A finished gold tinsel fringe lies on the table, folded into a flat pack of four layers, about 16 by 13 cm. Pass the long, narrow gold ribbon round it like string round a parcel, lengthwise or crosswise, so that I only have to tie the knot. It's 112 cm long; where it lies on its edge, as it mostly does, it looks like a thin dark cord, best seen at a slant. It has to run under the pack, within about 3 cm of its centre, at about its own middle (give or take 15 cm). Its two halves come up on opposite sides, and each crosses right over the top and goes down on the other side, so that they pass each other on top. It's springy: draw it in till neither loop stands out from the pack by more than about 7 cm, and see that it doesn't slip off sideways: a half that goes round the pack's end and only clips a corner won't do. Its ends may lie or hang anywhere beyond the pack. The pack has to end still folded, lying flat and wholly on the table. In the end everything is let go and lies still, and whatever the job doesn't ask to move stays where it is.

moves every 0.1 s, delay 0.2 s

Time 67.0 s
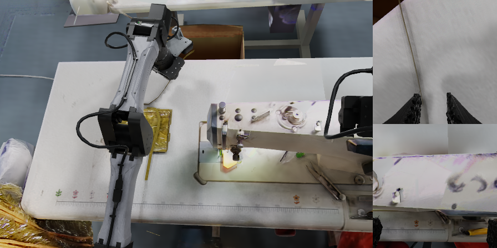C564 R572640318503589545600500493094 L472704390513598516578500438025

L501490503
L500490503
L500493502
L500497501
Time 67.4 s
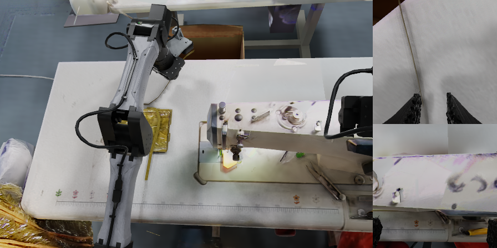C564 R572640318503589545600500493094 L472704390513598517578500438025

hold
L499504499
L499504499
L494488488502496497500
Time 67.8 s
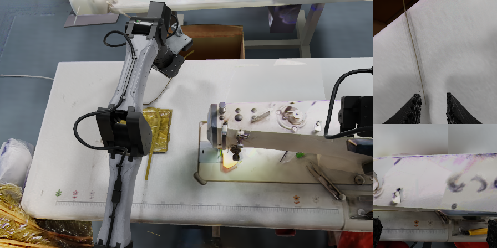C564 R572640318503589545600500493094 L472702391513597519578501438025

L490473478506492495500
L480455472511487493500
L473437491521483491500
L459444494519479492508
L448463486512477493508
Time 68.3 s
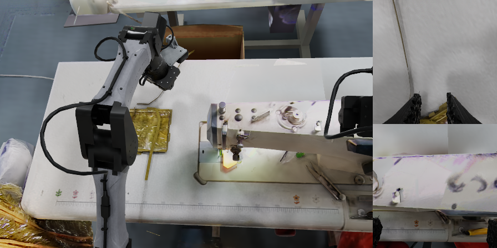C564 R572640318503589545600500493094 L468696378513598517581499442025

L443477479506476494510
L442481474503476495506
L442477473504477496509
L442474472504477496506
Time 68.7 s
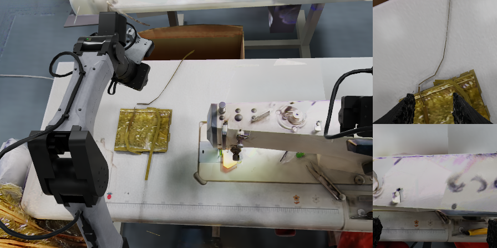C564 R572640318503589545600500493094 L450681371511594533592502462036

L441473470504477497509
L440475468503477497506
L452484470500484497500
L463491472497491496500
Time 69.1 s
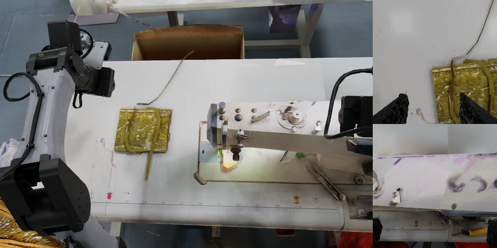C564 R572640318503589545600500493094 L430670362504591542599503485047

L483501481495497496500
L497505488495500496500
L506504494497502496500
L506503497498502496500
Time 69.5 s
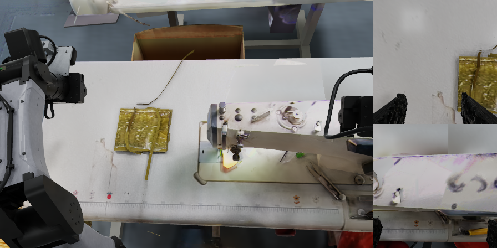C564 R572640318503589545600500493094 L416666355498590543600503498049

L506502498499502496500
L506502498499502496500
L506502498499501497500
L504502499
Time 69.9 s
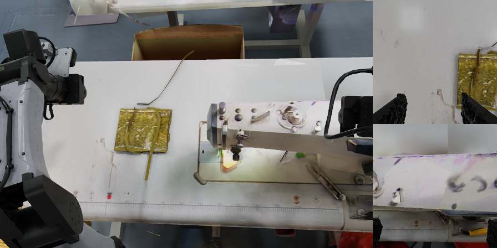C564 R572640318503589545600500493094 L416666355499591542600502497049

L502502499
hold
hold
hold
